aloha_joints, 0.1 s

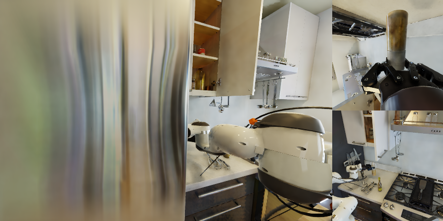R joints -89 -77 94 -110 -16 151 98, 710 132 220, 67 -73 -11, 73 68 -2, 55. Camera -61 706 444, 94 -34 -9, -33 -94 2
[-1.558, -1.335, 1.649, -1.922, -0.283, 2.631, 1.705, 0.63]

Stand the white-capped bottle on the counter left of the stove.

[-1.596, -1.404, 1.689, -1.888, -0.265, 2.645, 1.775, 0.18]
